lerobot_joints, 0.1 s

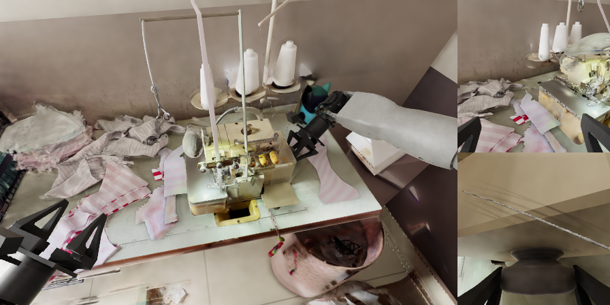R joints -66 -50 83 68 -44 -18 83, 607 -234 50, -31 72 -62, 89 0 -45, 62. L joints -32 16 28 -139 29 22 35, 402 290 232, 87 -49 0, -49 -87 0, 89. Torso joints -415. Base. Head -10 50. Camera 169 52 622, 64 -11 -76, -18 -98 0
{"right_j1.pos": -65.5, "right_j2.pos": -50.3, "right_j3.pos": 83.2, "right_j4.pos": 68.0, "right_j5.pos": -43.6, "right_j6.pos": -17.9, "right_j7.pos": 83.0, "right_grip.pos": 69, "left_j1.pos": -32.0, "left_j2.pos": 16.1, "left_j3.pos": 28.1, "left_j4.pos": -138.7, "left_j5.pos": 29.1, "left_j6.pos": 22.3, "left_j7.pos": 35.4, "left_grip.pos": 99, "t1.pos": -415.0, "forward.pos": 0.0, "left.pos": 0.0, "turn_left.pos": 0.0, "pan.pos": -10.0, "tilt.pos": 49.6}

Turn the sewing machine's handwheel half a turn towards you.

{"right_j1.pos": -63.9, "right_j2.pos": -54.3, "right_j3.pos": 81.3, "right_j4.pos": 74.9, "right_j5.pos": -41.8, "right_j6.pos": -12.6, "right_j7.pos": 74.1, "right_grip.pos": 58, "left_j1.pos": -32.0, "left_j2.pos": 16.1, "left_j3.pos": 28.1, "left_j4.pos": -138.7, "left_j5.pos": 29.1, "left_j6.pos": 22.3, "left_j7.pos": 35.4, "left_grip.pos": 98, "t1.pos": -415.0, "forward.pos": 0.0, "left.pos": 0.0, "turn_left.pos": 0.0, "pan.pos": -10.1, "tilt.pos": 49.6}
